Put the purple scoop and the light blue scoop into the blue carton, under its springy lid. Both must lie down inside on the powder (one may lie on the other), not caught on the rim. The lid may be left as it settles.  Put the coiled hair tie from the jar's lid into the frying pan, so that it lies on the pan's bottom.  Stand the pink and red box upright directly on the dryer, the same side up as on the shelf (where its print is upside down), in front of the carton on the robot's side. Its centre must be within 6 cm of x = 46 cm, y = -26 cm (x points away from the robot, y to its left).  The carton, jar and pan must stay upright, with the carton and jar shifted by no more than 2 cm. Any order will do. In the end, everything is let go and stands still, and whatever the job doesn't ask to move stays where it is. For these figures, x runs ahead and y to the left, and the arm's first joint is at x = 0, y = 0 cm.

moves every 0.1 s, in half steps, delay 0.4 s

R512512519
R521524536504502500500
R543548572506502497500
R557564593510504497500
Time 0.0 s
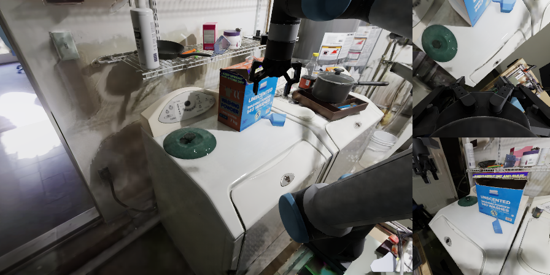C536 R549569401500600500599500490085

R569576612510502495500
R571580614510504495500
R571580616508504495500
R573582614508504497500
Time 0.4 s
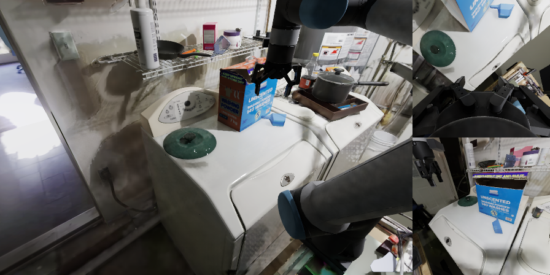C536 R554574410501600503599500489085

R573580614510502497500
R573582614510502497500
R571582614510504495500
R571584614508504495500
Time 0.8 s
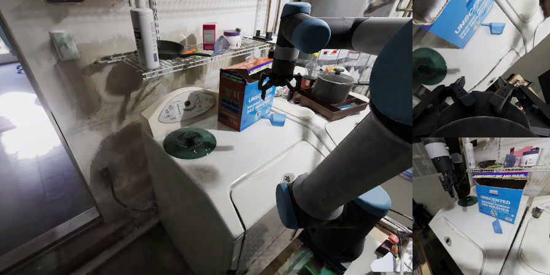C536 R566587431503599509599498486085

R568580608508504495500
R566576604508504497500
R552556580508502497500
R537542557
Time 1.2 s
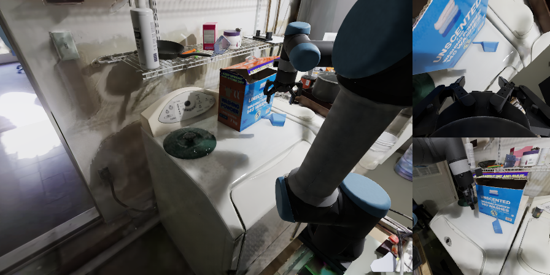C536 R579601452506598516599497484085

R518520524
R509510509
hold
hold
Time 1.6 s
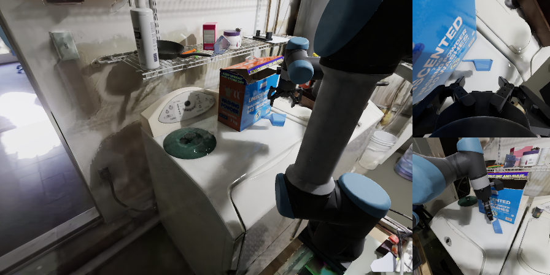C536 R590613470508597521598496482085

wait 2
R500520504508500499500
R501540510518498496500
R506568520522496496500
R508582523518496496500
R508586525508498499500
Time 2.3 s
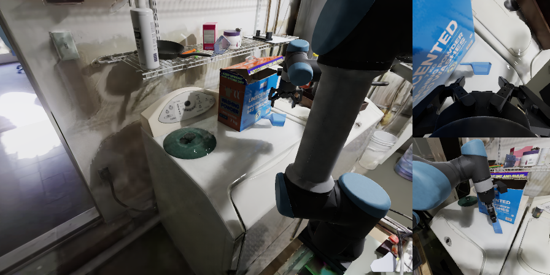C536 R591615472508597522598496482085

R506580524
R504558518
R503542512
R500520504500500500460
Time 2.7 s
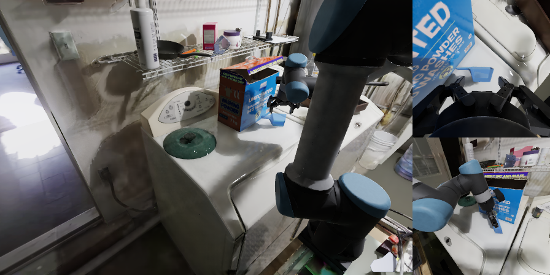C536 R593626476510594533599495484085

R500512500500500500460
R500504498500500500460
R500504498498500500460
R500504496498500500460
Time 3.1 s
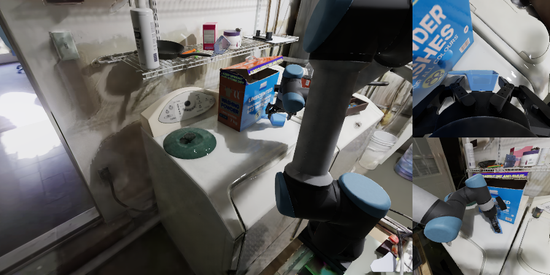C536 R593635479510594534599496484084

R500504496498500500460
R500504498
hold
R500504498
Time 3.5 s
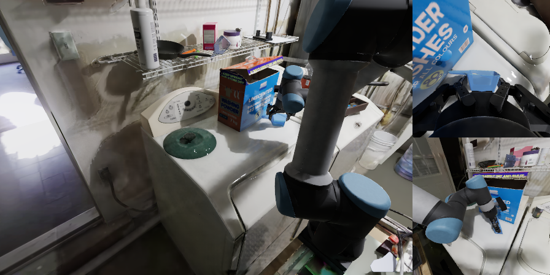C536 R594636479510594534599496484073

R500504498
R500504498
R500504498
R500504498
R500504498
R500504498
R503484486
R503462472
R509422449500504502490
R512396439500506504490
R509388445497524514490
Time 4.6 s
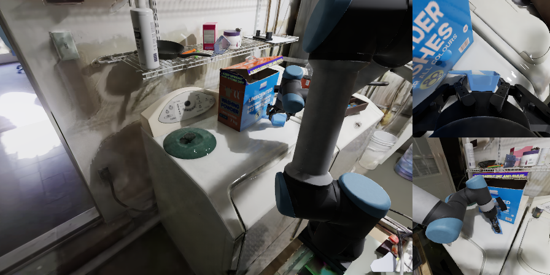C536 R594636479510594534599496484073

R502396462492540525490
R495412486489564537490
R492420499490574543490
R489430509490580547490
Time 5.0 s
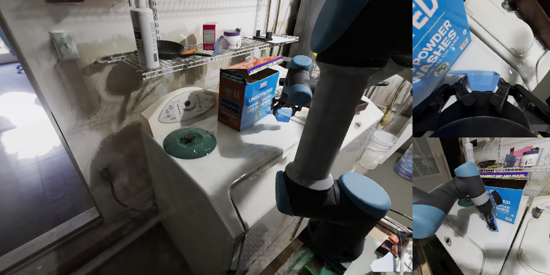C536 R595622471509594533598497481073

R487432511490580547490
R487434513488580547490
R487434513488580547490
R487434513488580547490
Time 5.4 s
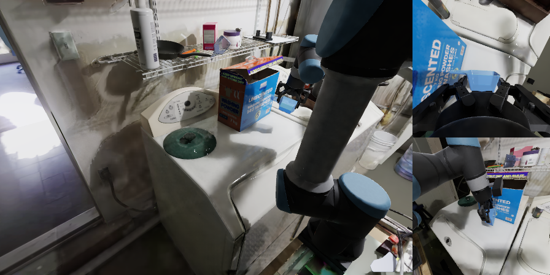C536 R594607468498597525582516445073

R487432513490580547490
R487432513488580547490
R489432513488578547490
R489432513488578547490
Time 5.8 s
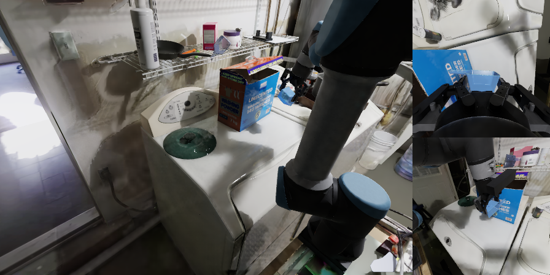C536 R592597470481596523538528412072

R489432513490580547490
R487434513490578545490
R489438513490574543490
R491452509491554533490
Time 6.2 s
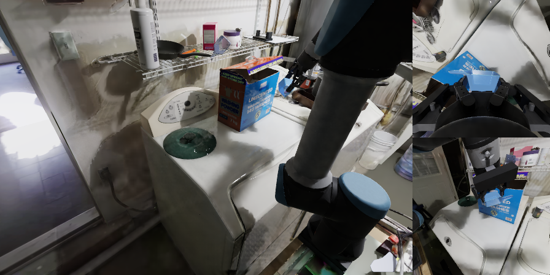C536 R590586472466589529482524405072

R495466507494540523490
R496482502497518510490
R498490500500508504490
R498494498
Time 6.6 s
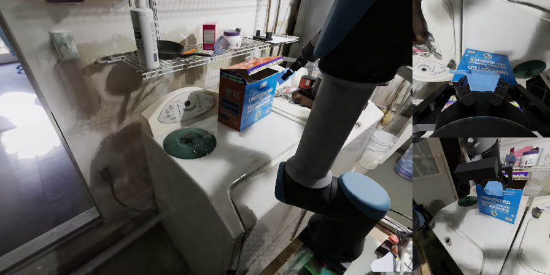C536 R588575475458581541436506423072

R500496498
R500496500
R500496500
R500496500
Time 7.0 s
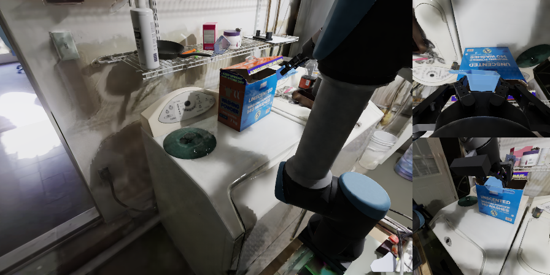C536 R587572475458579545427499432072

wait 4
R485500515
R473500533
R458502550
R453504557
R451494557
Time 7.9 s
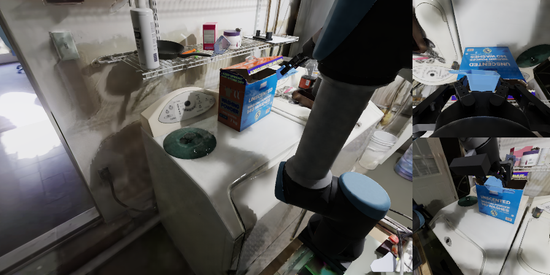C536 R587572475458579545427500432072

R453480555
R458458548502500504490
R460446546
R458436546505500506490
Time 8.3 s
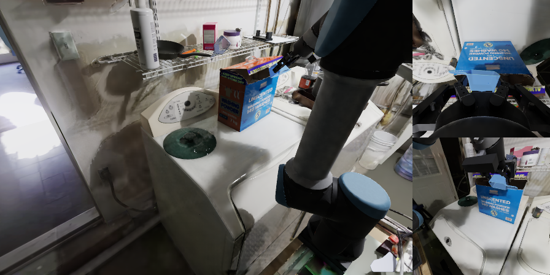C536 R580571484458579545427500432072

R454434548504500504490
R447440555504500504490
R443444560502500504490
R438466566
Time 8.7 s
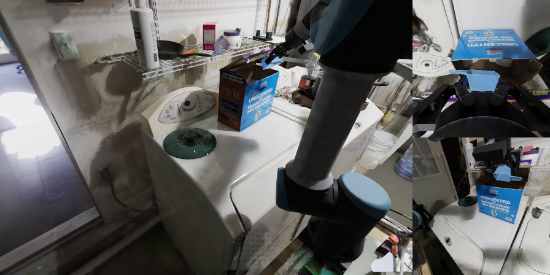C536 R572563492457577547427500432072

R438484566502502500490
R454520550503506492490
R473540531505512486490
R495556509504514482490
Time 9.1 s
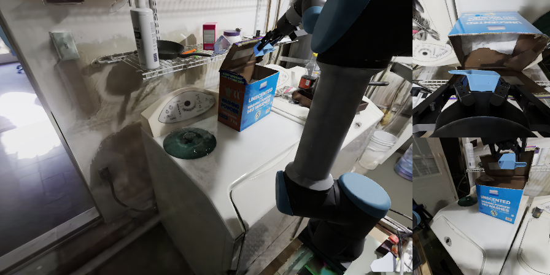C536 R563552502455575549427500432072

R500556502504516482490
R504540498503510490490
R498520498
R498504498
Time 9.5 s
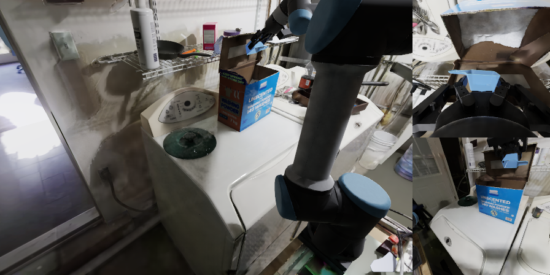C536 R556554510461576553424506436072

R498504498
R498504500
hold
hold
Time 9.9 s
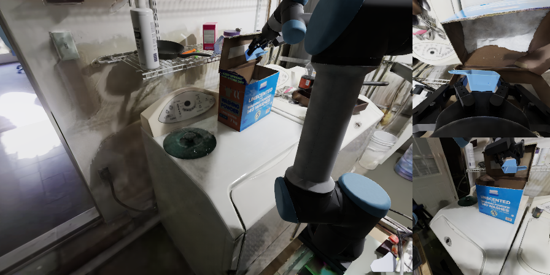C536 R557559510469577556421512440072

hold
R500516500503506490490
R504530498506514479490
R508552495508522461490
R510560495507526451490
R510562495507526445490
R510560495507526449490
R508560495502518462490
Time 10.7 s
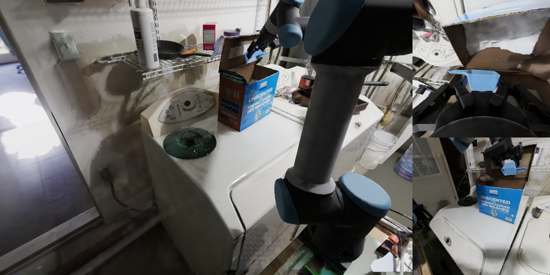C536 R557563510479577560419520445072

R506564495498510474490
R504568498487502489490
R502574496480498496490
R499578494464492505490
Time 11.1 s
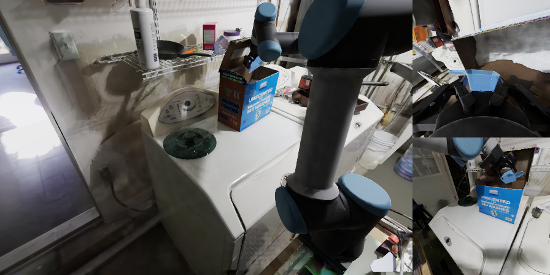C536 R559573509513576564422548459072

R499582492455488510490
R499582492449488515490
R499580494449488515490
R500570496459492512490
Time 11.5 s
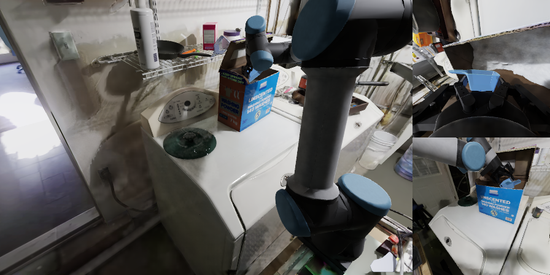C536 R559585508520579557425550456072

R502560498470494507490
R502550498482498504490
R504544500484498503490
R504526502490500503514
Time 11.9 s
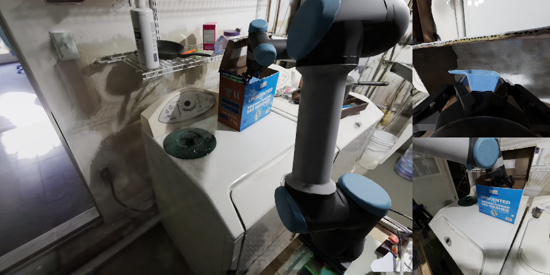C536 R558599506509594532426528439072

R504514502496500500513
R504504502500500500513
R504504502500500500508
hold
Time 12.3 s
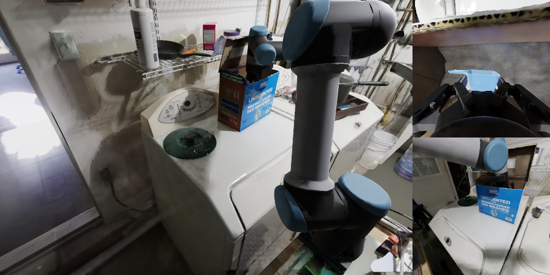C536 R558607506506598520427518434072

hold
hold
R502476498500500504500
R502452496503500510500
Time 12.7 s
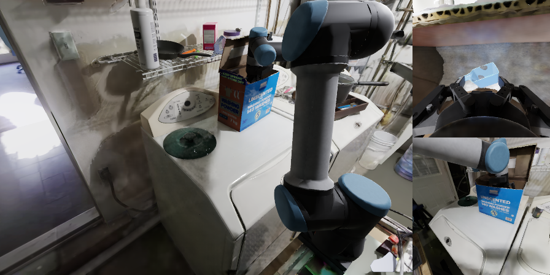C536 R558608506505598519427517434085

R499410492508498519500
R499386490511496527500
R501364486513496531500
R501362486513496531500
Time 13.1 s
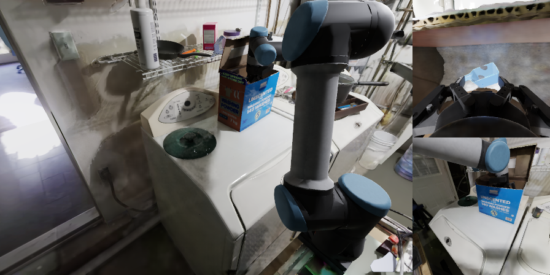C536 R558606506504598519427516434085

R512358475513498529500
R521356468515496527500
R534354457516498521500
R540354454518498516500
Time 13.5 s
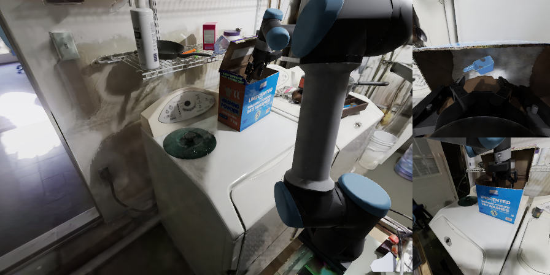C536 R558587504488596525426508433085

R523360466520504504485
R502364482528508495485
R463382509534518477465
R444392525539522466479
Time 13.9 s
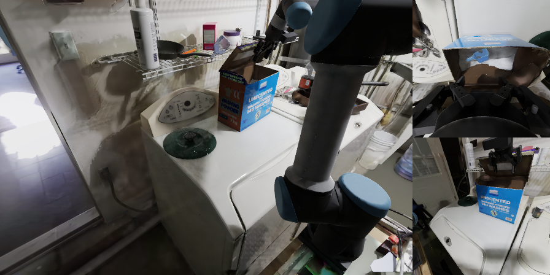C536 R563563498473591532426502433085

R408428543544528458469
R388456551546530456484
R369498556546530456487
R365518557542530456500
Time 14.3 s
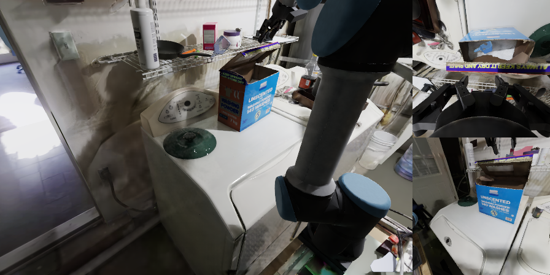C536 R562540496481585549422517439061

R370536552538526460500
R374536550537524462500
R405528537527518471500
R430520527520514478500
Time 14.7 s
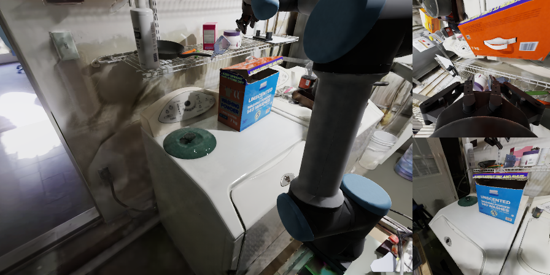C536 R542534506514569571424553464037

R469508511509506491500
R484504503506502495500
hold
hold
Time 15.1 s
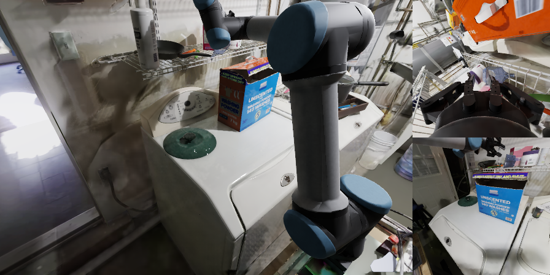C536 R522540514538547580434574488036

hold
hold
R508512517
R519524534498500502500
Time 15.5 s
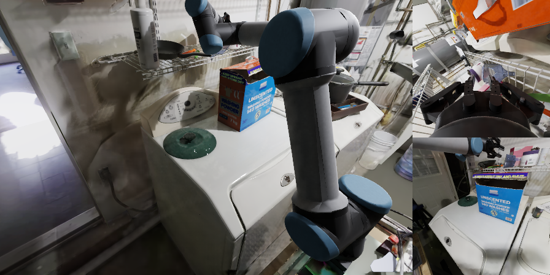C536 R519541515541543580437577492036

R529536554
R533538557
R529530550
R522522538
R510510521
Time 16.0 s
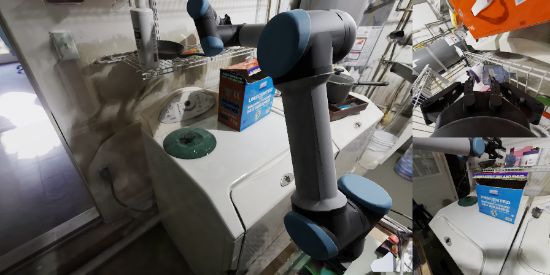C536 R521543519541544580436576491036

R505504512
R502500504500500502464
R502500504500500502464
R502500502500500502466
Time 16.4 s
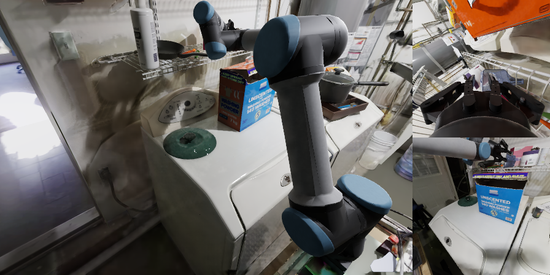C536 R526548526541544580436576491036

R502498500500500500481
hold
hold
hold
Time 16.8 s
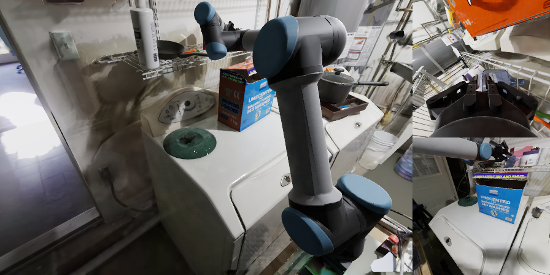C536 R526549527540544580435576491012

R512484495
R523466490
R537446485
R538436480
R547432469497496506497
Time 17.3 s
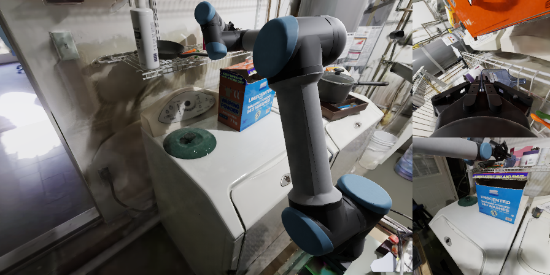C536 R526548527540544580435576491004

R553432461493492513498
R564446436481478532498
R569458417470468545498
R583474398465464553498
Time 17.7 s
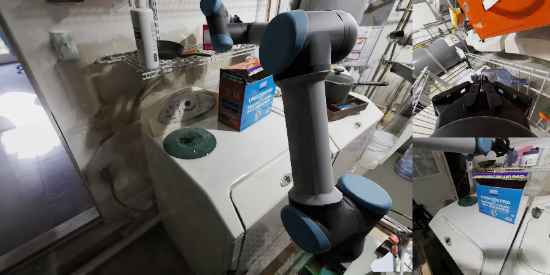C536 R533540525540545580435576490002

R593480397466466549498
R607494398472470543498
R609502401475474536498
R612510405479478532498
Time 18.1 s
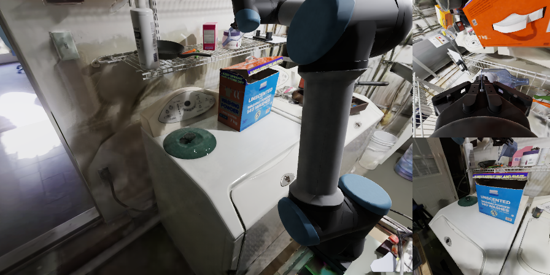C536 R544532514518562577424559471002

R612512407481480528498
R614518409482482528498
R612522409482482526498
R597544423484484524498
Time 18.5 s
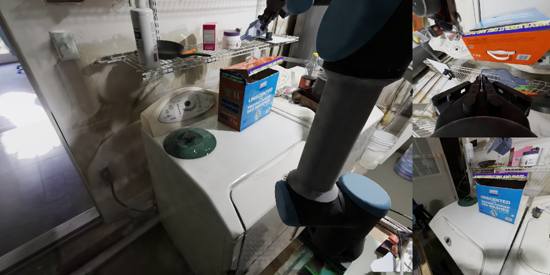C536 R563531496487575564420530448002

R584562434488486519498
R556596457491492513498
R537614470495494509498
R513628489
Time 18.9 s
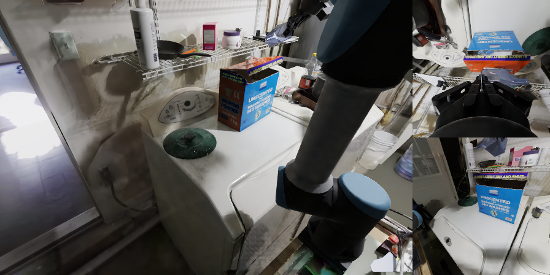C536 R583535480466578552423510437002

R506626495
R500596500
R500570500
R500532500
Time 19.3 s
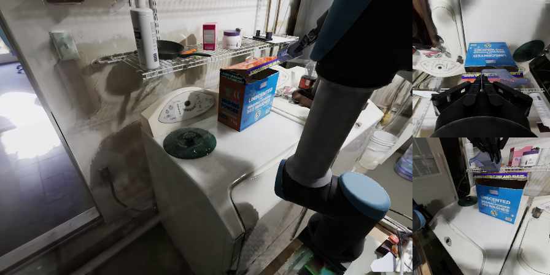C536 R593553473457578546427500432002

R500516500
hold
hold
hold
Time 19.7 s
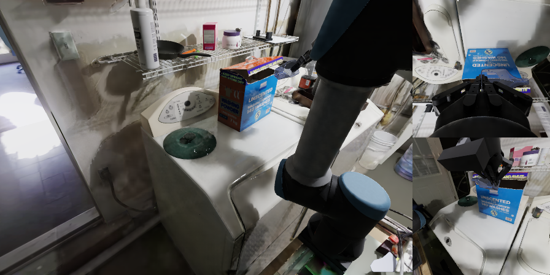C536 R594569472457578546427500432002

hold
R485500515
R471500531
R454498550
R451494557
R451474555
R456456546502500500498
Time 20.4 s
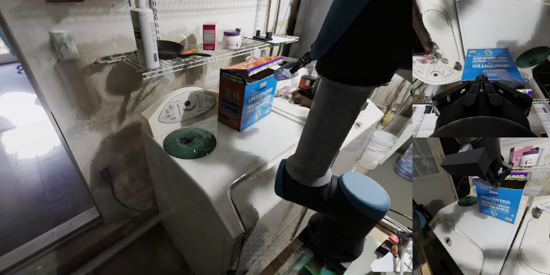C536 R592570474457578546427500432002

R460440542502500502498
R462438542
R458434546502500502498
R454434548
